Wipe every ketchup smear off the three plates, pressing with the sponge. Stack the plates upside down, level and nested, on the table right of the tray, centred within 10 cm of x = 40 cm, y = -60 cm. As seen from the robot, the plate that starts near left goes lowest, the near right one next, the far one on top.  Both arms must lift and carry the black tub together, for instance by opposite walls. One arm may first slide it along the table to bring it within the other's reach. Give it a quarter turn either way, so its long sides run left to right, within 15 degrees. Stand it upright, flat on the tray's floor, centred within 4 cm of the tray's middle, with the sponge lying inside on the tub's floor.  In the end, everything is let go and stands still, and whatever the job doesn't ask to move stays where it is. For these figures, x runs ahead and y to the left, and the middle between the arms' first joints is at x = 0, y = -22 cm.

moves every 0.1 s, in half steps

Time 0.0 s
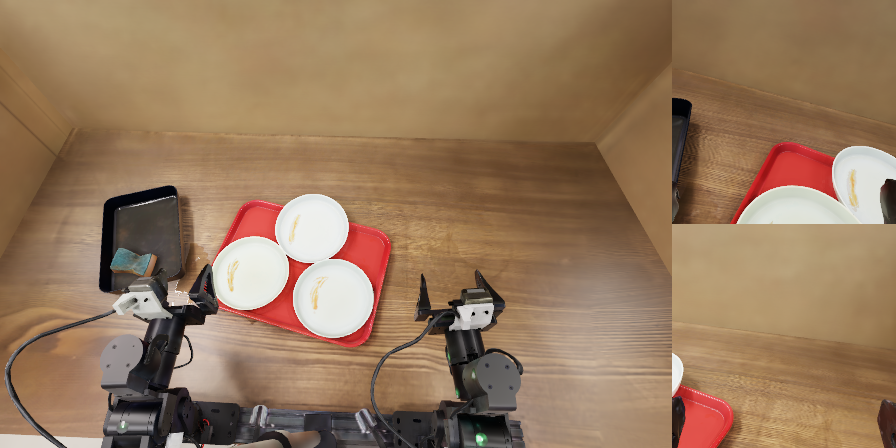C560 R550648311497501600600492503095 L428653315506507600597474496095

R490502503494500500488 L494500502496496498500
R480502503490498503488 L486502507492494497500
R458502509478498503481 L471504514483486491492
R447488514474500506487 L457494519479480487492
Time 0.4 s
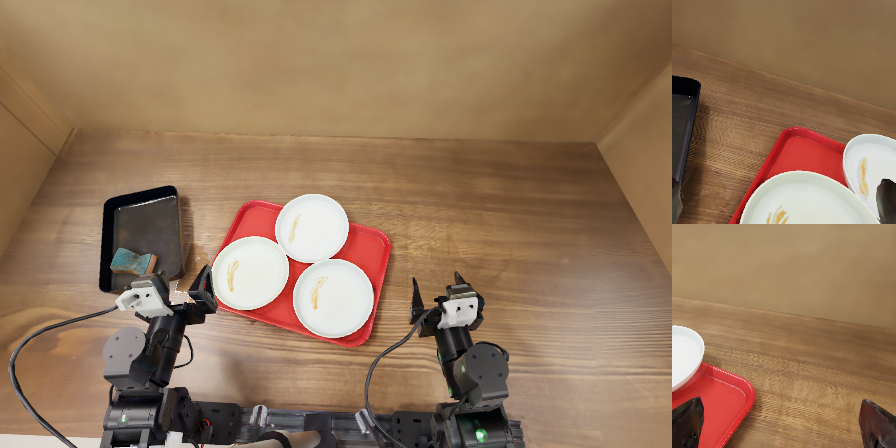C560 R542653311490513599599492511073 L426658316502518598596472503090

R441478518470504508482 L447476522481474483492
R447480524467512510487 L443464524483470483500
R473476520479516511494 L457462519491478489500
R471474522481516513487 L455466521489478489500
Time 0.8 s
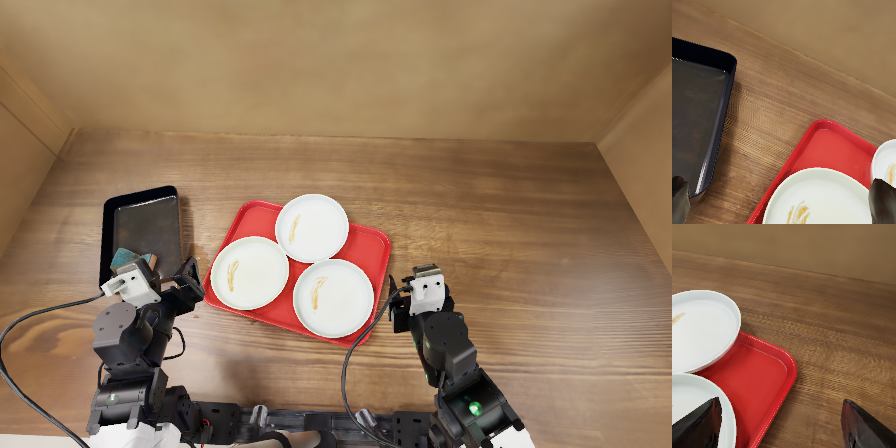C560 R531656313487534593599495515055 L419659319492531595592466519085

R456476525477512514487 L449472523485474487500
R457476523483508513494 L457474521487478489500
R452478525481508515487 L455476521487476489492
R444484526475506516487 L447476522483474487492
